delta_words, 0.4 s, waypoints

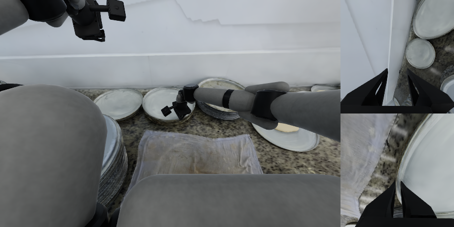R 57 552 500, 0 100 1, -40 -1 92, 12. L -237 118 496, -6 64 77, 15 77 -62, 46. Base. Camera 609, 0 72 70, 100 1 0

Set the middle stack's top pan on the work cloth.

R left 1 up 4 near 1 tipaway 0 close 12 L right 1 up 1 tipaway 0 close 1 B500500500
